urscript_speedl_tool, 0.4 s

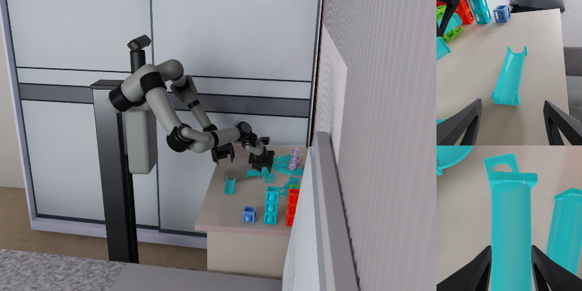R 201 755 1762, 25 86 45, 95 -12 -30, 38. L 31 778 1915, 14 31 -94, -98 18 -9, 59. Camera 855, 0 34 94, 100 0 0

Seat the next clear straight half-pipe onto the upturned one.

speedl(in_tool([-0.019, -0.257, -0.019, 0.21, 0.04, -0.35]), a=5) # right
rq_move(167) # right
speedl(in_tool([0.000, 0.000, 0.000, 0.00, 0.00, 0.00]), a=5) # left
rq_move(85) # left
